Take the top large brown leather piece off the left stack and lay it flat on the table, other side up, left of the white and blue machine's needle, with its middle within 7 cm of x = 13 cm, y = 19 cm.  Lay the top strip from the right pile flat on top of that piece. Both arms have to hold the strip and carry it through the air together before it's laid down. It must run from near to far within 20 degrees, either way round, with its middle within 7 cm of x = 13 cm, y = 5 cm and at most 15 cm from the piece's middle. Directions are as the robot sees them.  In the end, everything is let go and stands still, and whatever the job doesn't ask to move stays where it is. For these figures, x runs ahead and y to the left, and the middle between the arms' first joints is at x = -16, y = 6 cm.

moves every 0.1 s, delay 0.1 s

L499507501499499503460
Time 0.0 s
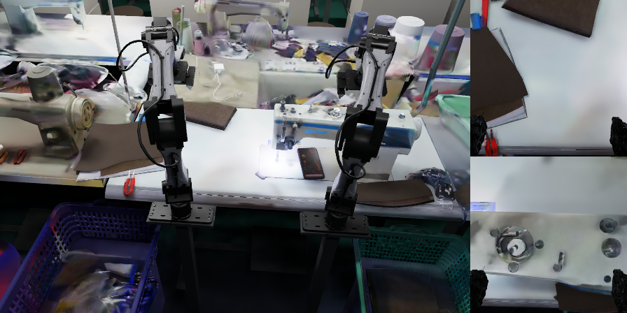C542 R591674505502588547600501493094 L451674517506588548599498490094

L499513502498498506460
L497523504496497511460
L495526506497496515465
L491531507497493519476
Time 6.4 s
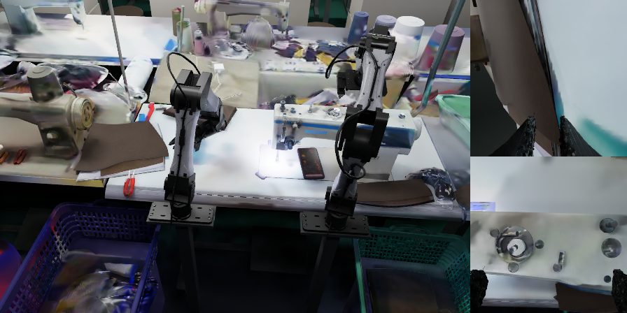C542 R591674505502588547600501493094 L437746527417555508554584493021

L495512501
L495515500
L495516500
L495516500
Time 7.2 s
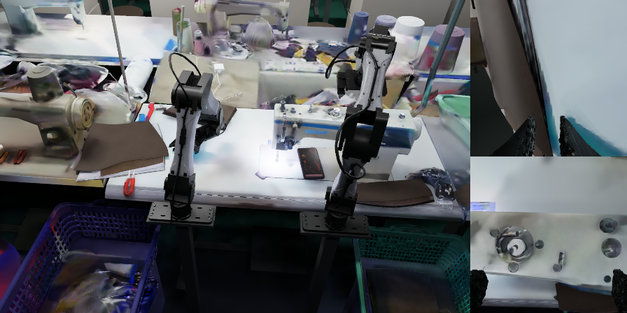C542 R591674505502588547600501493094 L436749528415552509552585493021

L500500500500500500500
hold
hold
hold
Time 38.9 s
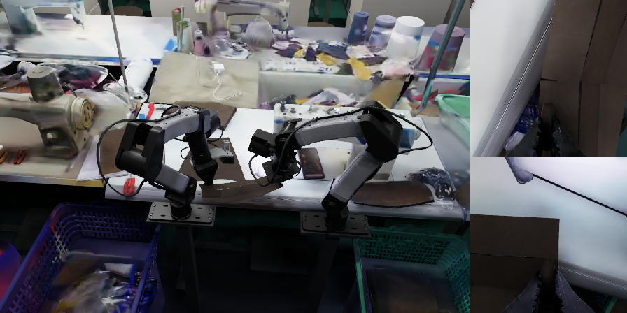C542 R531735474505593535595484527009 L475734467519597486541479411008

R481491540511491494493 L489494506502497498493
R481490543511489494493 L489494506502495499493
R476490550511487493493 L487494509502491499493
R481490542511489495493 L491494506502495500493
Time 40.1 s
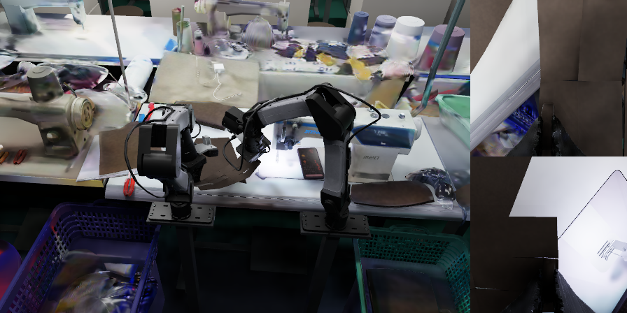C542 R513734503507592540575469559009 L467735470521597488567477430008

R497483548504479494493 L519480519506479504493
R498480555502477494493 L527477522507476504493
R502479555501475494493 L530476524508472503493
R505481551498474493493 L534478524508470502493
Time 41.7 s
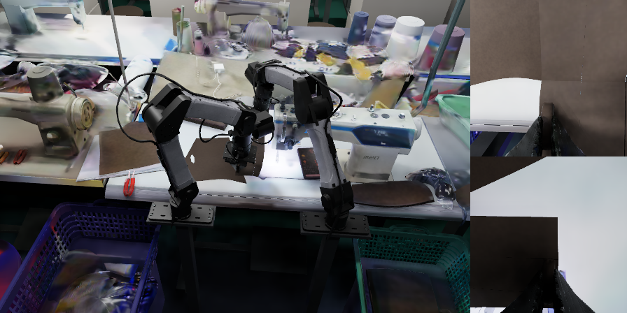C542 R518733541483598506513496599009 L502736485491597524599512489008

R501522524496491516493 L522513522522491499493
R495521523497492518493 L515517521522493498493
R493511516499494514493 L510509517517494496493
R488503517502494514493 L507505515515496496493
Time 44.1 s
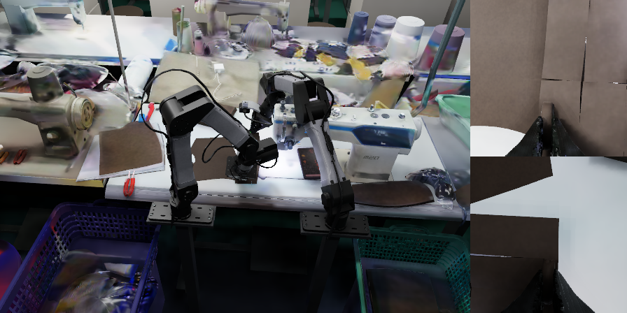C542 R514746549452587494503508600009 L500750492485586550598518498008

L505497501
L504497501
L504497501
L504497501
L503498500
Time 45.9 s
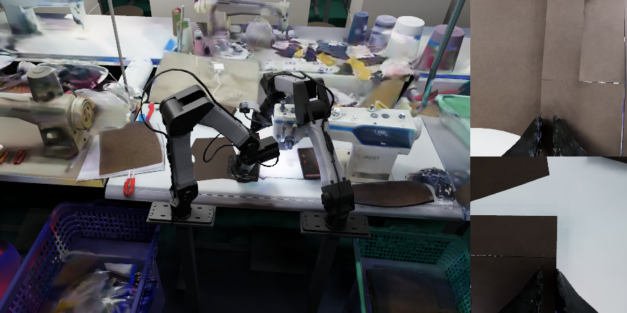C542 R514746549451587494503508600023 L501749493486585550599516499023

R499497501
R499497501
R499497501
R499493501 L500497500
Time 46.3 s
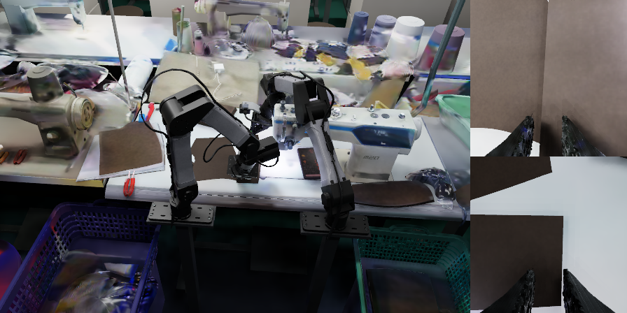C542 R514746549452587494503508600024 L502749493486585550599517499024

R499489501 L500494500
R498474500 L496482500
R497459499503501502500 L492471501
R494446497505502504500 L479462501
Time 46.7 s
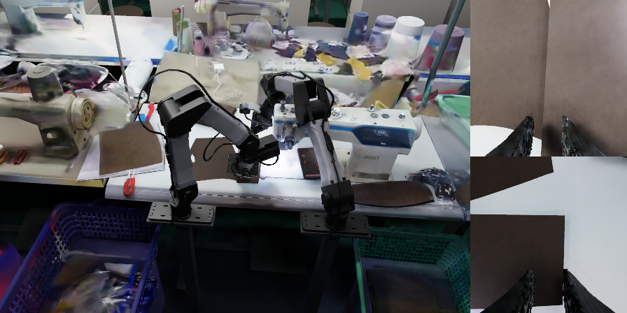C542 R514745549452587494503509600024 L502744493488585551599515499024

R492437495507503506500 L466459502
R491437493507503506500 L456467502498501504500
R490445490506503506500 L454474501497502506500
R491465490503502504500 L468489498496503507500
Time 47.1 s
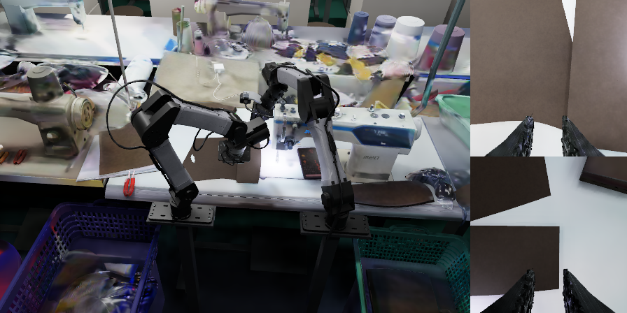C542 R513730549448586501505502600024 L492730495491584553600509502024

R494480492500502503500 L480501496495504508500
R495486496500501503500 L491508496495504507500
R496486498 L494508497496503505500
R496487498 L495507499497502504500
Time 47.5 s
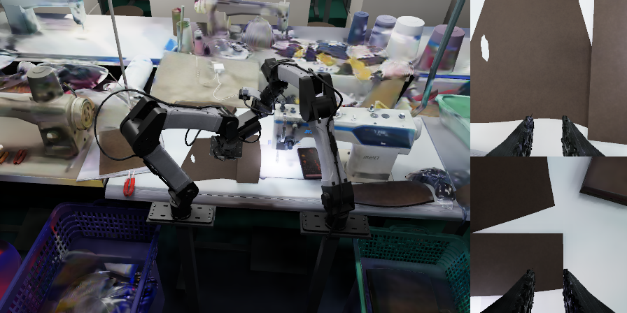C542 R512728547448585501506502600024 L489728494489585552599512500024

R497487498 L496507500498502504500
R497487498 L496507500498501503500
R498488499 L497506499499501503500
R498490499 L498505499
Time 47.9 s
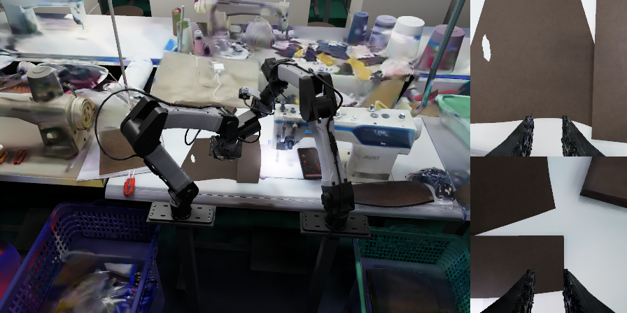C542 R511727547446584501507502600024 L488729494488585551599515499024

R499494499 L499504499
R499498499 L500502500
hold
hold
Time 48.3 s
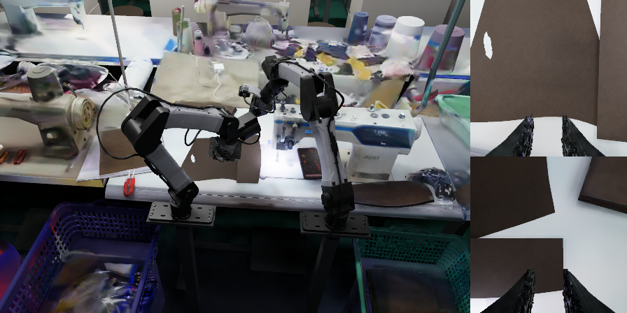C542 R511725547446584502506502600024 L487730494487586550599516498024

hold
hold
hold
hold
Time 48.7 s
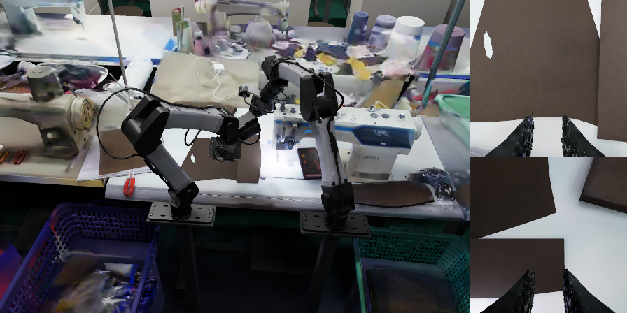C542 R511725546446584502506502600024 L487730494487586550599516498024

hold
hold
hold
hold
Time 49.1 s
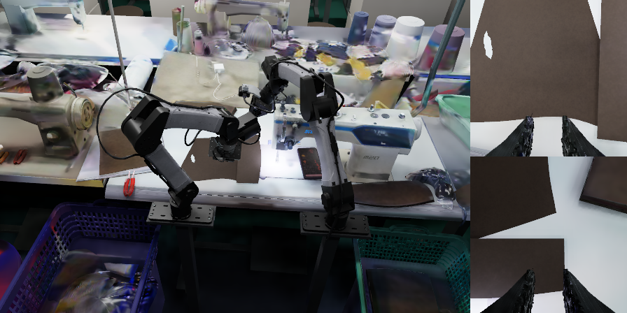C542 R511725546446584502506502600024 L487730494487586550599516498024

hold
hold
hold
hold
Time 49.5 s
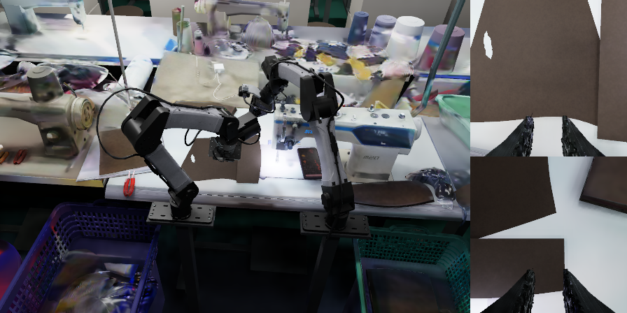C542 R511725546446584502506502600024 L487730494487586550599516498024

done
